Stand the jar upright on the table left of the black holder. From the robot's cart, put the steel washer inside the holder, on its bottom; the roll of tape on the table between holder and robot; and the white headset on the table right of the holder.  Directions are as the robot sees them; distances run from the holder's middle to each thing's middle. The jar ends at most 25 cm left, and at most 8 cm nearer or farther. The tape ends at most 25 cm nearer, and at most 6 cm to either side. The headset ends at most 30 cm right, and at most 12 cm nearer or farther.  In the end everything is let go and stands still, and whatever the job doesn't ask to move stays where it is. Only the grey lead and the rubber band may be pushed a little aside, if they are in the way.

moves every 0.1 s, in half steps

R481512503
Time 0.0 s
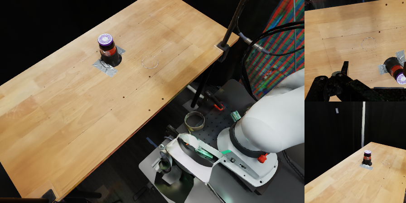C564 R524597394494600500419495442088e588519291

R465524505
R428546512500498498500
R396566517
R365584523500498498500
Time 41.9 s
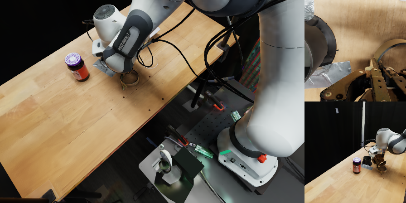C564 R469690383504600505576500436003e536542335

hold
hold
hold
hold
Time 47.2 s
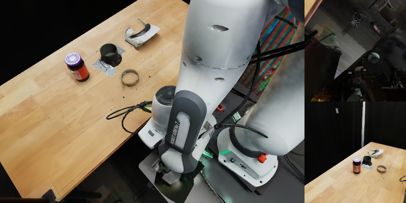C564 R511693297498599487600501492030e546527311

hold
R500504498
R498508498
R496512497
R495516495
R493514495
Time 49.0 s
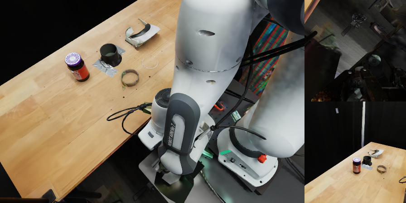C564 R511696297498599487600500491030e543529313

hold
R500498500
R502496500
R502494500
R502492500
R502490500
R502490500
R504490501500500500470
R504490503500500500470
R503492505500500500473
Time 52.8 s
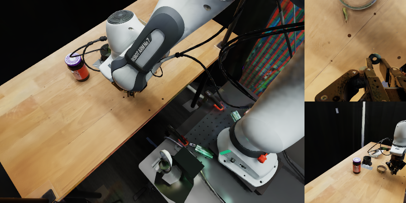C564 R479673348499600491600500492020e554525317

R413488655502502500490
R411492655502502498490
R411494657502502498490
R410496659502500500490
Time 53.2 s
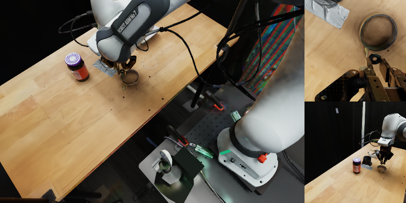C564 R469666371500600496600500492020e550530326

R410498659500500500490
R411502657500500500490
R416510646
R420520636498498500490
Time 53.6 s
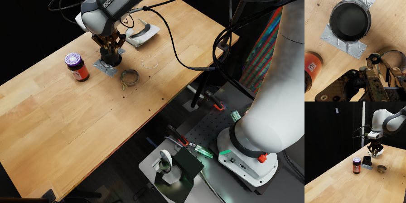C564 R459661393500600500600500490020e545536334

R431538611498498502490
R440552592498496502490
R457576560496496501490
R469592536496494501490
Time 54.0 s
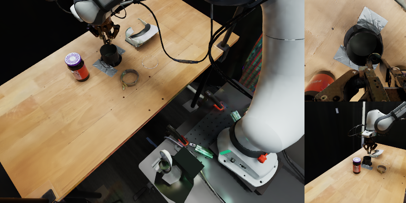C564 R453663405501600502599500489020e540544341

R477598519494494501490
R480596511496494501490
R480590509497496504490
R480586511497496506490
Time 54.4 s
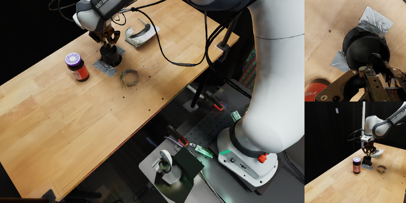C564 R452672406503600501600497490020e537549345

R482576510497496506490
R484568510497498506490
R484562510497498506490
R484556510499498506490
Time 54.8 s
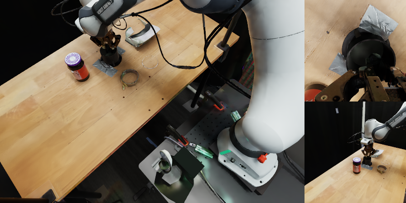C564 R452677406503600501600497491020e535552346

R484554510499498506490
R485554508499498506490
R485550508497498506490
R485544508497498506490
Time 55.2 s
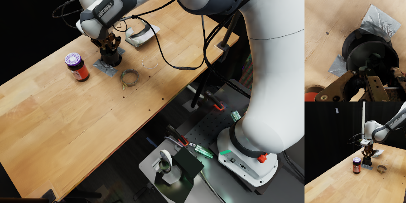C564 R452680406502600501600498491020e534553347

R487540508497498506490
R487538508497498506490
R487536506497498506490
R489534506
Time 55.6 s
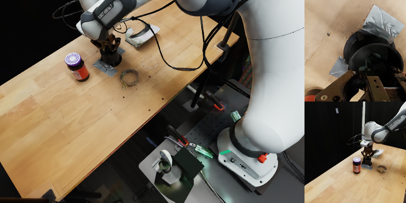C564 R451682407502600501600499491020e534555348

R491526505
R495512503
hold
R500492500
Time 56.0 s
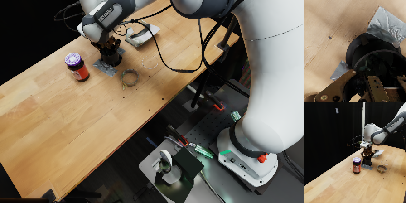C564 R450685408500600501600500492020e533557349

R501494496
R501496492
R501496492
R503496492
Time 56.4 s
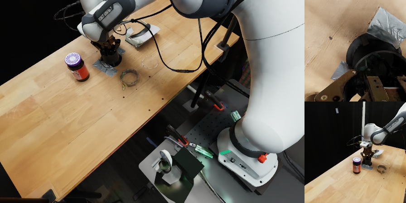C564 R450685408500600500600500492020e533557349

R503496494
R503496494
R505496495
R505496495
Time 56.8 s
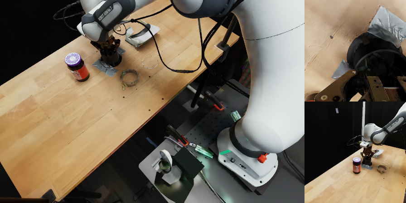C564 R450685408499600500600500492020e533557349

R507498497
R507498497
R507498497
R505498497
R505498495
R505498497
R505498497
hold
R502498500500500500514
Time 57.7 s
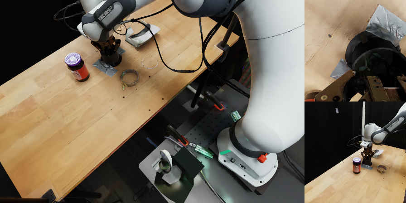C564 R450685407500600499600500492020e533557349

R500498500500502500508
R500500502500502500508
hold
R500484500
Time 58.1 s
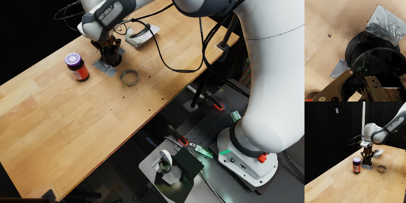C564 R450684407500600499600500492027e534556349

R498468500
R498436500
R498408500
R501382492
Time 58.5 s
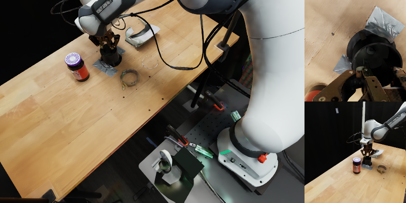C564 R450676407500600499600500491027e535553347

R506366485
R513376466
R522392449
R525422439
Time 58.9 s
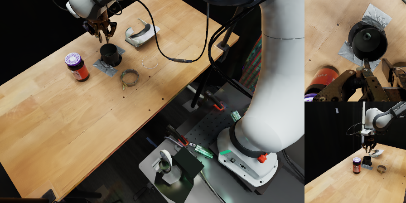C564 R450657403500600499600500491027e540543341

R527446437
R526466449
R522478461
R513488478
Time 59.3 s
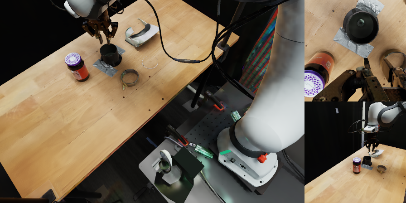C564 R454651395501600499600499493027e544537335

R505494491
hold
R495498503
R493500505
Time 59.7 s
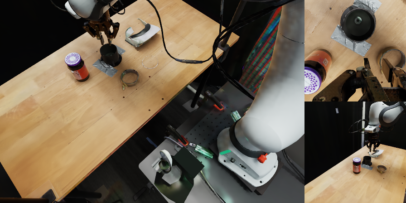C564 R455651394501600499600499492027e545536334

R493500505
R493500505
R493500503
R496500501
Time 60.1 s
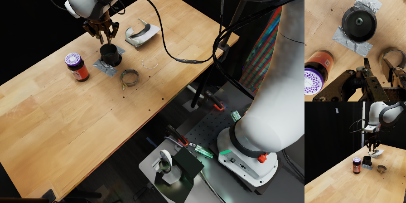C564 R454651394500600499600500491027e545536334

hold
hold
hold
hold
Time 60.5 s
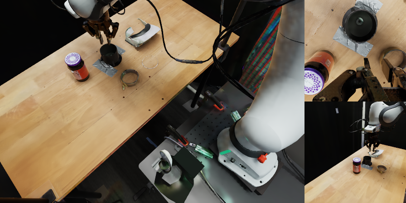C564 R454651394500600499600500491027e545536334

hold
hold
hold
hold
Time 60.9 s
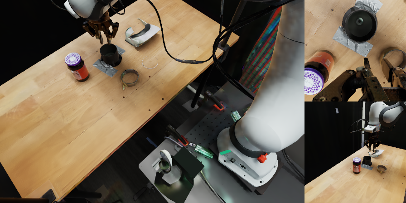C564 R454651394500600499600500491027e545536334

hold
hold
hold
hold
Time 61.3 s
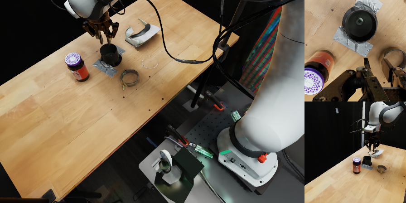C564 R454651394500600499600500491027e545536334

done
